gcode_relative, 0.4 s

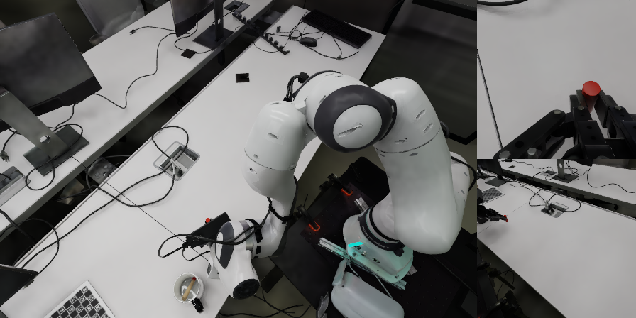R 399 360 60, 74 -18 -65, -19 -98 6, 16. Camera 138 455 929, 39 -35 -85, -67 -74 0

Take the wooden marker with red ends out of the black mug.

G91 G1 X-1.3 Y-0.2 Z-1.7 A-0.3 B-1.1 C0.0 S0.5
